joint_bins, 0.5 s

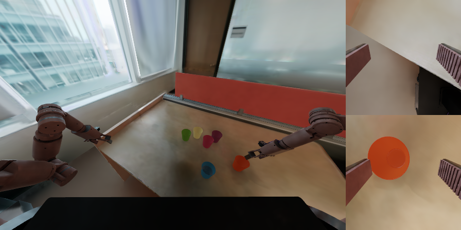R joints -52 -8 43 -130 91 60 43, 354 -464 130, 21 12 -97, 12 -99 -10, 81. L joints -112 -74 101 -141 -31 136 -51, 439 437 161, 29 -2 -96, 1 -100 2, 81. Torso joints 54. Base. Camera 56 2 675, 79 0 -61, 0 -100 0

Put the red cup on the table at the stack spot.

133 113 110 129 137 112 140 254 128 128 128 128 128 128 128 255 128 128 128 128
